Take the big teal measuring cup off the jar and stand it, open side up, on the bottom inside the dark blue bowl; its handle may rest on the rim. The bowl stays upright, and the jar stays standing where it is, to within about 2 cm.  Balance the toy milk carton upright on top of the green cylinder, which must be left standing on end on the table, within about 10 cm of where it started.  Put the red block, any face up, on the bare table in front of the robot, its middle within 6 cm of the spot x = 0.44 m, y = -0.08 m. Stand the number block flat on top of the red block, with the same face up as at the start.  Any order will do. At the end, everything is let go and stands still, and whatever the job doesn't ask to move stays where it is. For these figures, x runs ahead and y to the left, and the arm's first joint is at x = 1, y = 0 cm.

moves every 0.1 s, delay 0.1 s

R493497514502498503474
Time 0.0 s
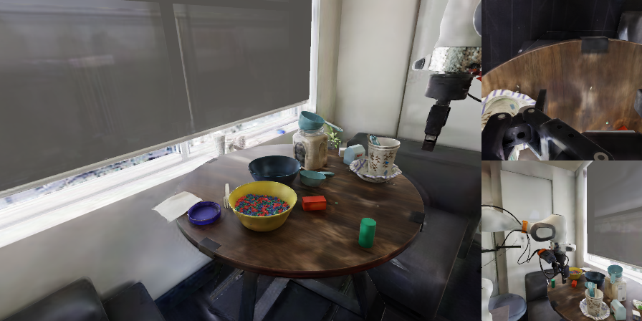C522 R608561390490599497436492424088e682490292

R486494529504495505474
R476489550507492509476
R468486566509489512487
R461484576510488514500
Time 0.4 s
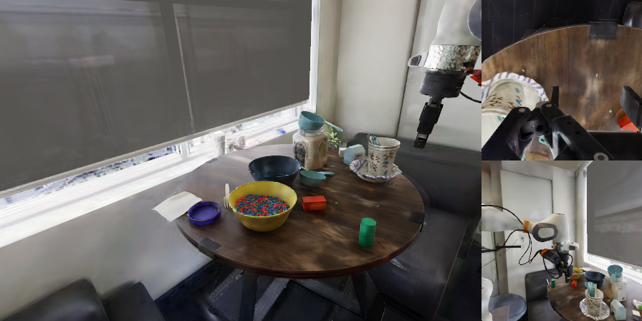C522 R605559398485599503439493421063e680489295

R458484581510487514500
R456485583510487514500
R455485584510486514500
R455486585511486514500
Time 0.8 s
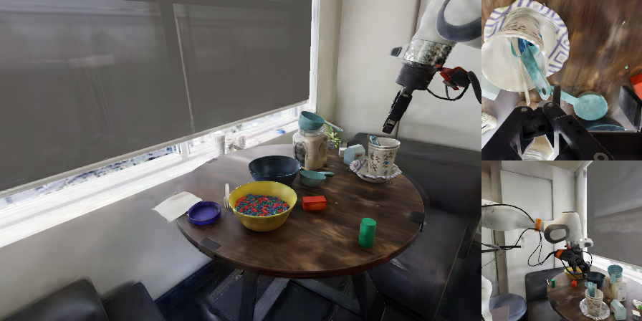C522 R595555419470595511450494414062e672487307

R455487586512486513500
R456488586512487513500
R456488586513487513500
R461490578512488511500
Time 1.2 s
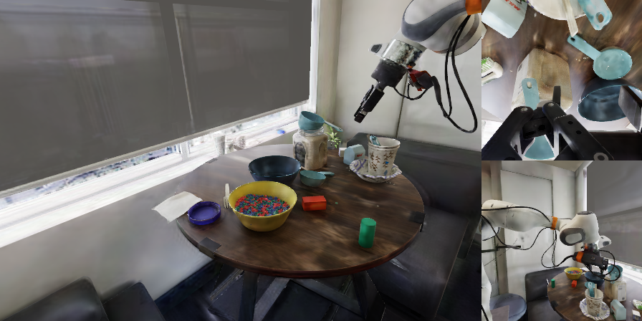C522 R585552439456589515461496408062e662487319

R465491570511489509500
R476494549508493505500
R485495530505495503500
R492495515502497501500
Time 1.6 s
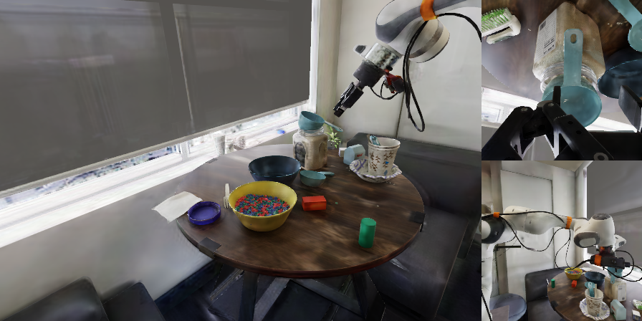C522 R576550458446582519470502405062e649491332

R496494507501498502500
R498494503
R499495501
R499497501
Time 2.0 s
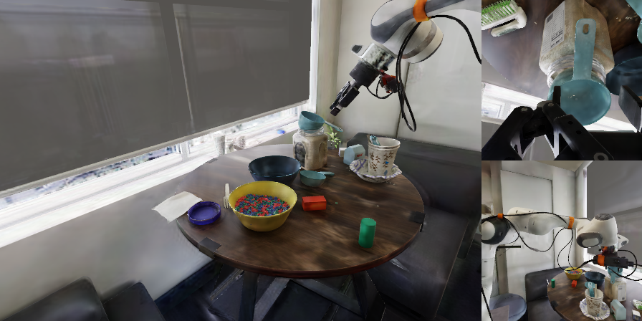C522 R574549462445581520471504404062e646492334

hold
hold
R499502501
hold
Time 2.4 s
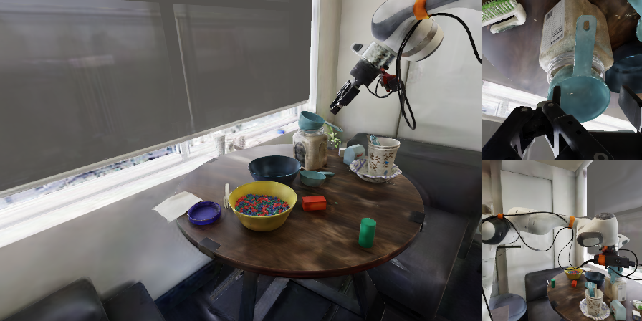C522 R574549462444581519472503404062e646492335

hold
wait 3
R500511501500501500500
R500520502500502500500
R500528504500503500500
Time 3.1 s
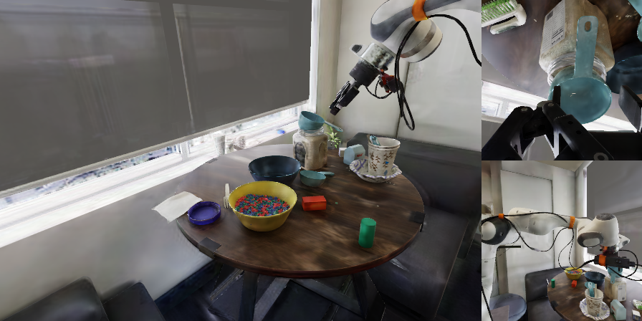C522 R573549462444581519472503404062e646493335

R500527504501504500500
R500525503502503500500
R499520501
R497516499
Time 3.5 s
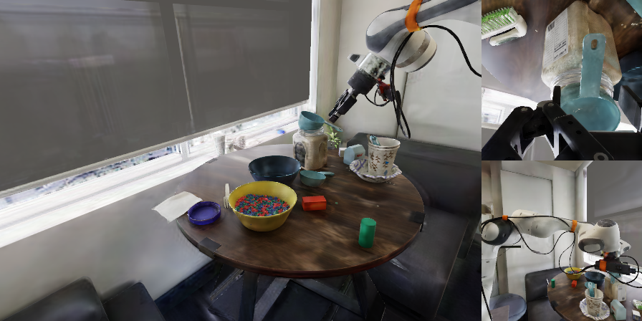C522 R574557464445581519470502405062e644494337

R497514498
R496513498
R497513498
R497513498
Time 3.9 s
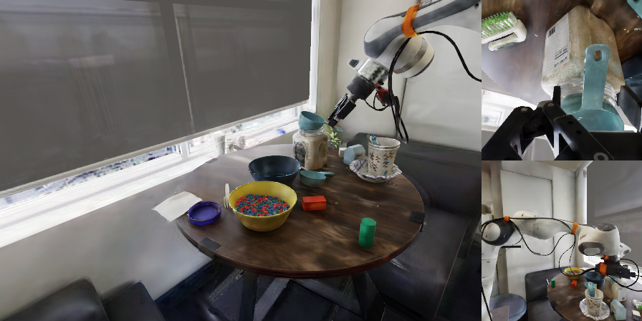C522 R573560464445581520470502405062e644494337

R497512498
R498509497
R498506497
R498504497502501501460
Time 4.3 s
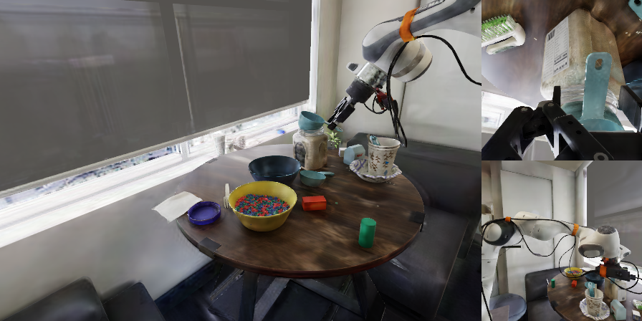C522 R573563464445581519470502405062e643494337

R498503497502501501460
R498503497502501501460
R499502496501501500460
R500500496500500500461
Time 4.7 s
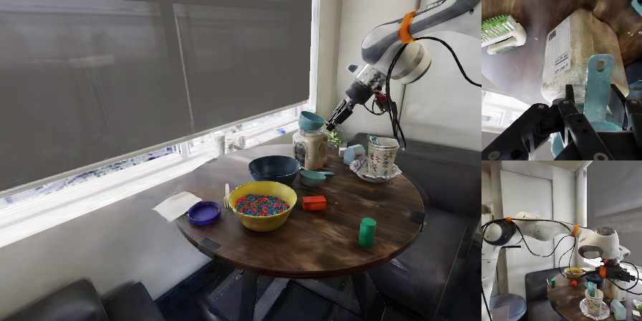C522 R572564464445581521469503405034e643494337

R501498496500500500471
R502497496500500500478
R501497497500500500478
R501497497500500500478
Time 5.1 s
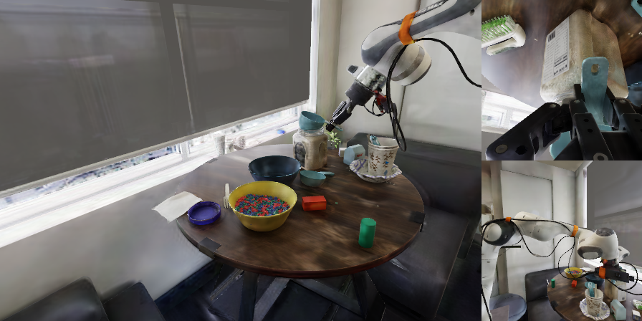C522 R572564464445581521469504405022e643494337

R500499498
hold
hold
hold
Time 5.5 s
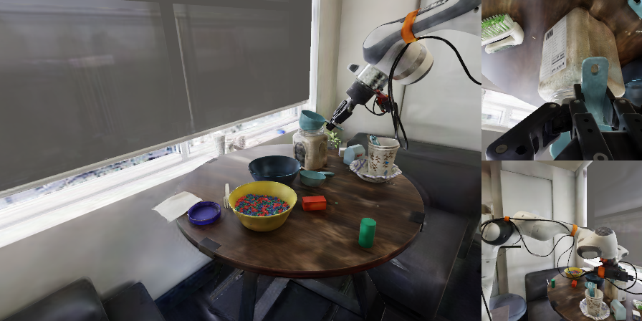C522 R572563463444580521469504405022e644494336

hold
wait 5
R500483501
R500465501
R484451489497501494490
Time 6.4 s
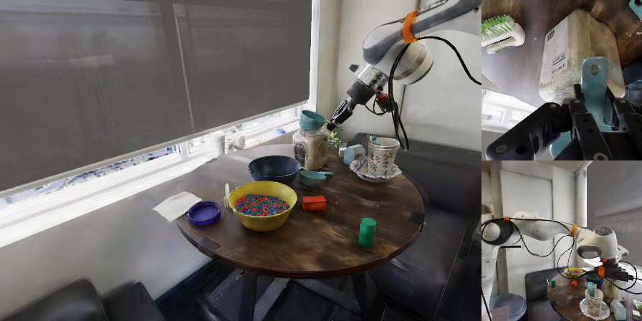C522 R573563463445581522469505405022e644494336

R467442476494501489490
R447456462491502484490
R433474454490503480490
R430503454489504478490
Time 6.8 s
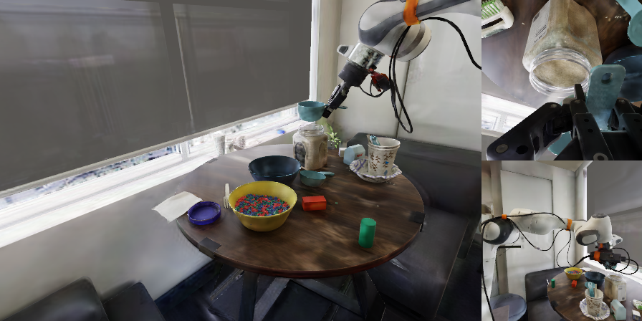C522 R566551457453586519470504405021e644493334

R431525459489504476490
R437543467490505475490
R441553473490505474490
R450551480492504477490
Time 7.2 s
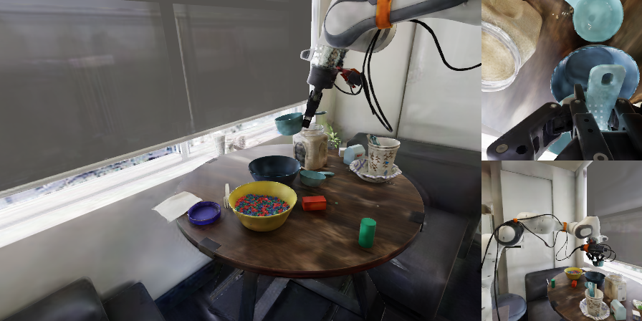C522 R546553439472596509469500405021e634496334

R456545485493504480490
R472528496496503486490
R485513503498503492490
R495501507499502496490
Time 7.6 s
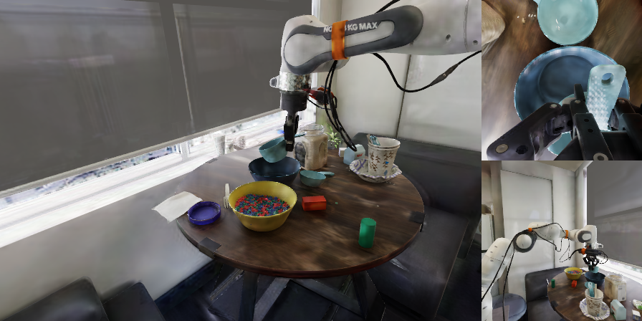C522 R532569430494600502467500406021e618508340

R500495506499502498490
R503494505
R502496504
R500499503
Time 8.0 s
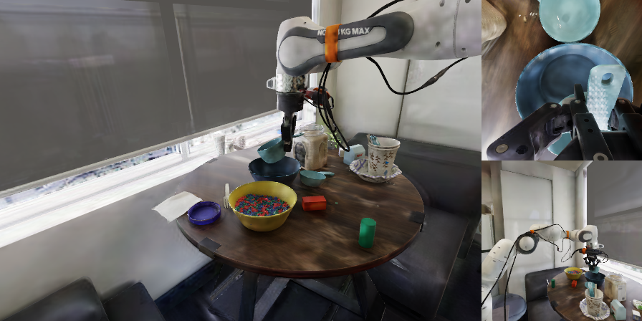C522 R531569431495600502466500406021e615511342

R497501502
R496501500
R497501499
hold
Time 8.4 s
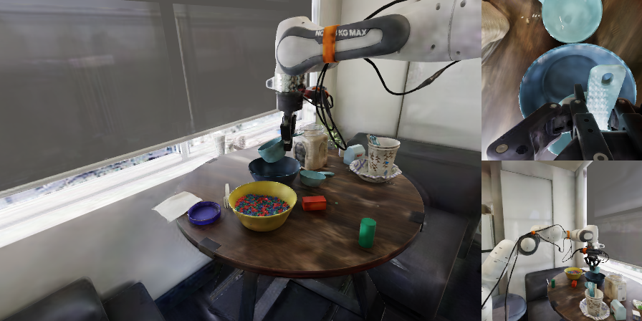C522 R531569432497600501465500406021e614512343

hold
R500498498
R501499498
R501499498
R501499498
R501499498
R501499498
R501499498
hold
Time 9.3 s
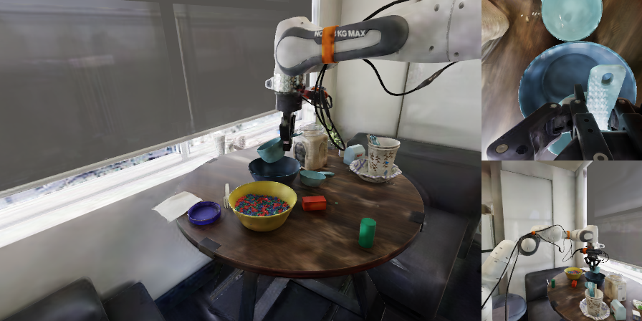C522 R531569432497600501465500406021e614513343

hold
hold
hold
R501501499
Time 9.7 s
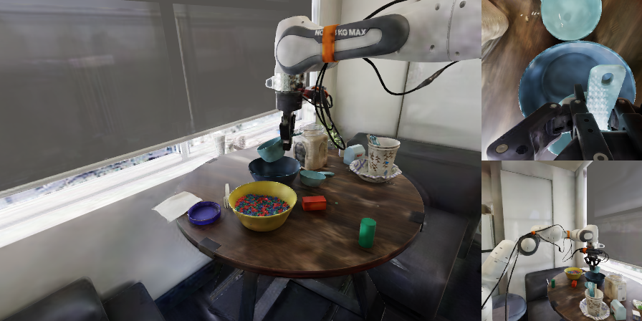C522 R531568432496600501465500406021e614513343

R501501499
hold
hold
hold
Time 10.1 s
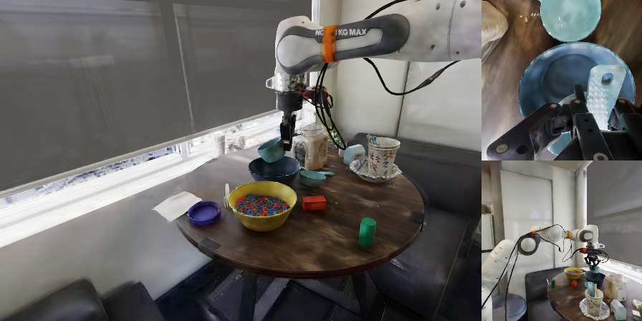C522 R531569432496600501465500406021e614512343

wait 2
R498508501502502503490
R496516502504504507490
R493526504507507511490
R494532503508509514490
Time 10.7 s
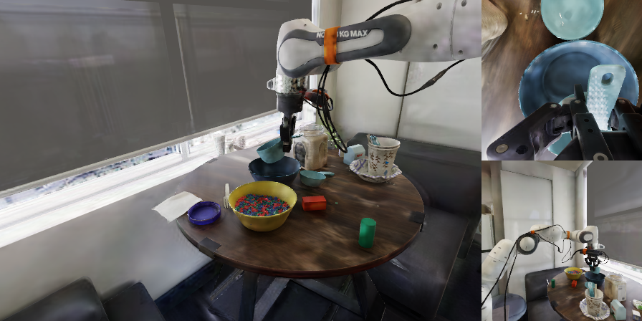C522 R530571433493600503464500407021e616511342

R496536500507508513490
R500535497505507510490
R502528496504505507490
R501522496503504505490
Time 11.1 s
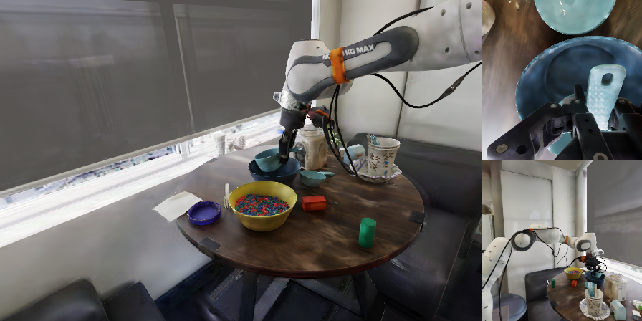C522 R528582435482598510457501410021e619506338

R499516497502502503490
R497512498502501502490
R496509500
R495505502502501502490
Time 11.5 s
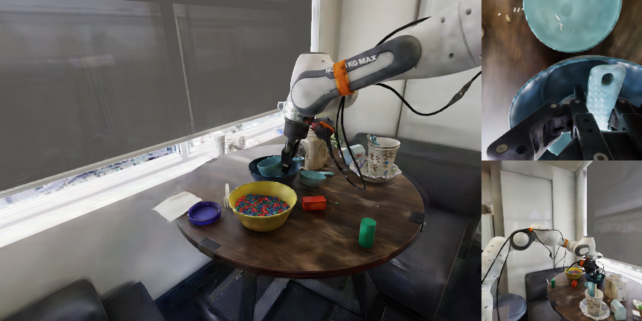C522 R530588433481598511456501410021e620504337

R495505502
R494505503
R494506503
R494507503
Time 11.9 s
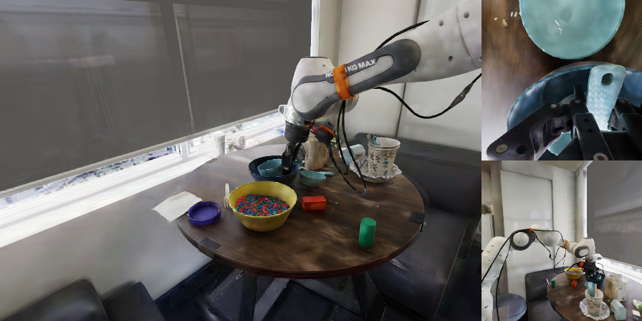C522 R530590433481598511455501411021e620504337

R493505503
R493504503
R493503502
R493503502
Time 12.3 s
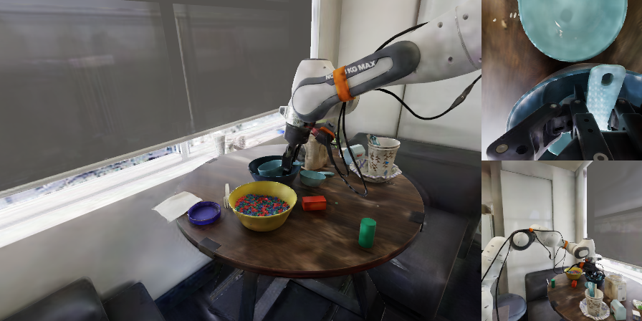C522 R530591433480597511455501411021e620504336

R493503502
R494503502
R494503502
R496503502
R497502502
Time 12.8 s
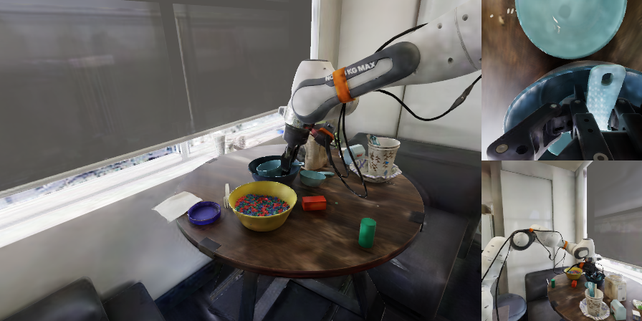C522 R529591433479597512455501411021e620504336

R499502502
R499502502
R499502502
R500502502
R500502502
R500502502
R500502502
R500502502
R500502502
R500501502500500499514
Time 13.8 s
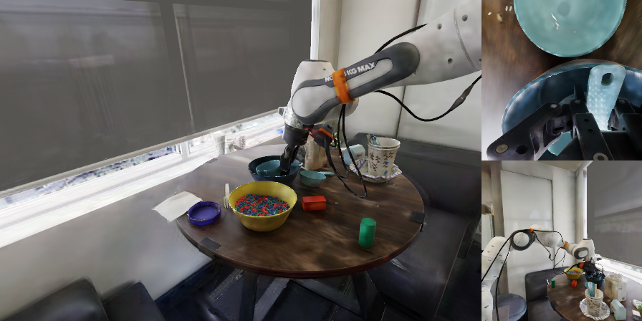C522 R529592433479597512455501411021e620504336

R500501502500500499514
R500501502500500499514
R500499502500500500508
R499494502
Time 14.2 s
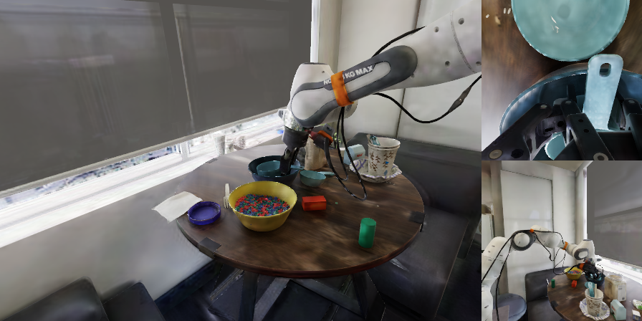C522 R529594433480597512455502411035e619505337

R500490502
R504475499
R508462495
R522446490498504499500
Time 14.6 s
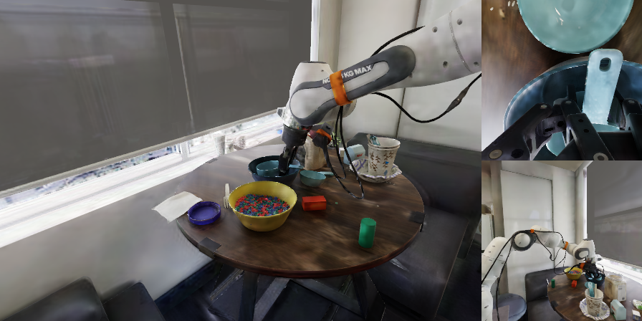C522 R528591435479597513455502411035e619505337

R536435487497507497500
R561448489495513495500
R580466491494516494500
R593487494493519494500
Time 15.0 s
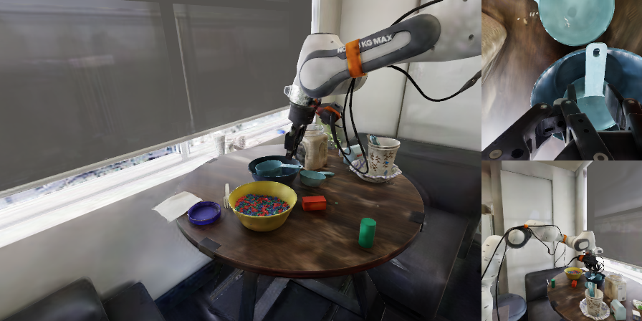C522 R533577435480597513450501413035e624501335

R599501494492520494500
R599506500492520494540
R596506505492520494540
R587505518492520494540
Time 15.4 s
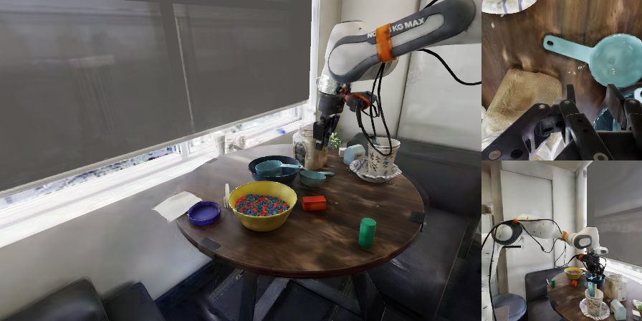C522 R559572439488599511433500425037e635495332

R579505530492520495534
R568507543492520494525
R558507555492520494515
R542510555493518495505
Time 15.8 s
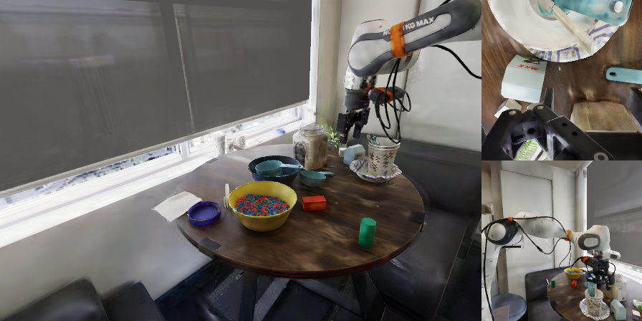C522 R588573450495600506418499443079e639495337

R531513553494515495500
R514512535496510496500
R503508519497506497500
R496503507498503499500
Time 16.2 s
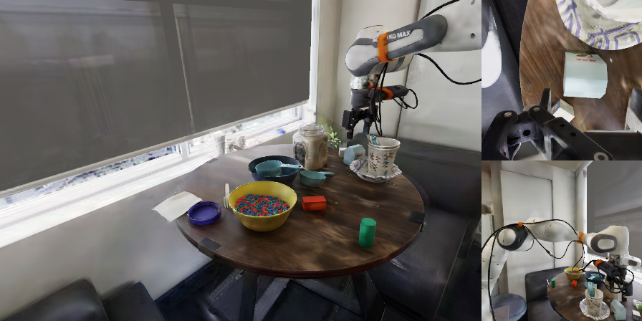C522 R600576464500600502411500455081e634502347

R494498499
R496497497
R498497495
R499499496
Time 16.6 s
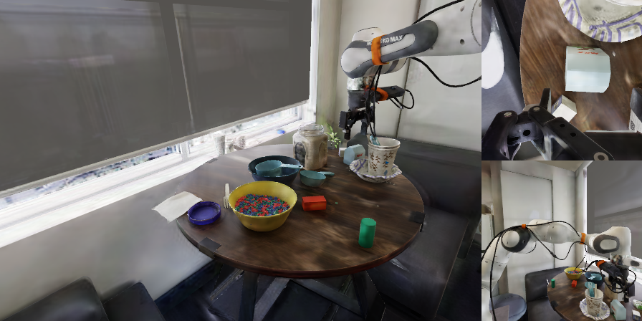C522 R598577466500600501410501456081e633505350

R500501498
R500502499
R499502499
hold
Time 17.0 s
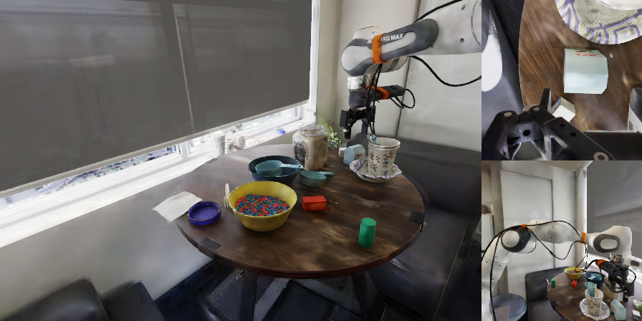C522 R598576465500600500410500457081e632505350

hold
hold
hold
hold
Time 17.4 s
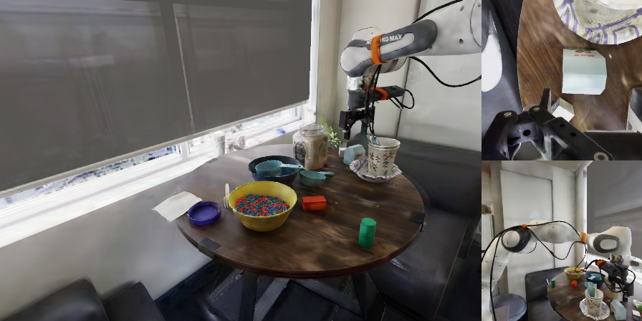C522 R598577465500600500410500457081e632505350

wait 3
R501513499500502500500
R501524499500504500500
R501532498500506500500
R500531499500505500500
R499528499501503501500
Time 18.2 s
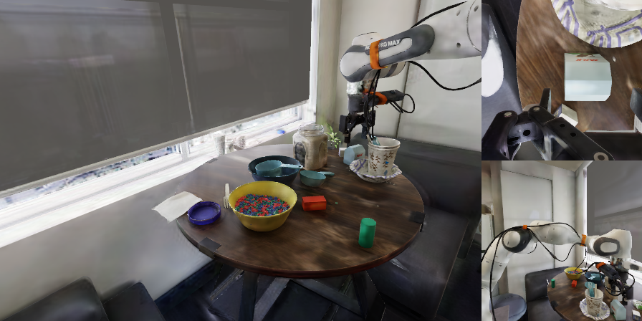C522 R599582465501600499408500460081e632506350

R499523500
R499519500
R499516499
R498514499
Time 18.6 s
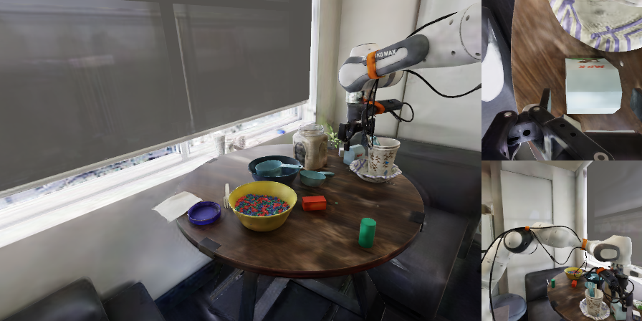C522 R599588465501600499407501462081e631506351

R498513499
R498513499
R498514499
R497512500
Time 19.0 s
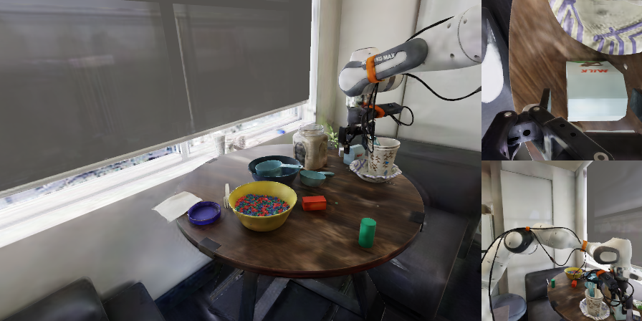C522 R599591465501600499407501463081e630507351

R497509500
R497506500
R497504500501499501460
R497504499501499501460
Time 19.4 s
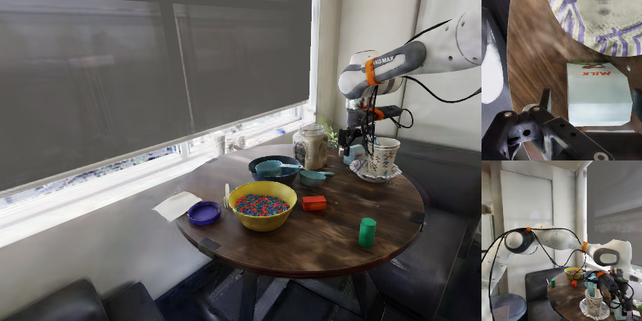C522 R599593465501600499407501463080e630507351

R497503499501499501460
R498502499501499501460
R500500498500499501460
R501499498500500501460
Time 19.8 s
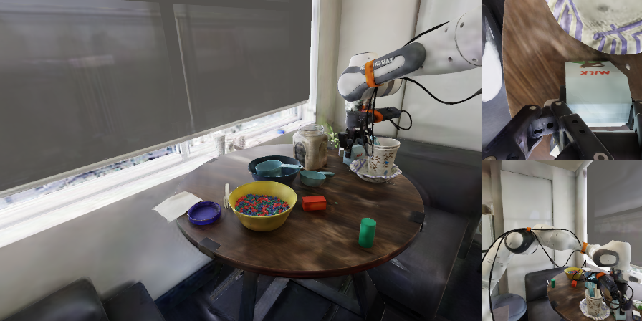C522 R598594465501600500407501463050e630507351

R501499498500500500460
R501499498500500500460
R501500498
R501500498
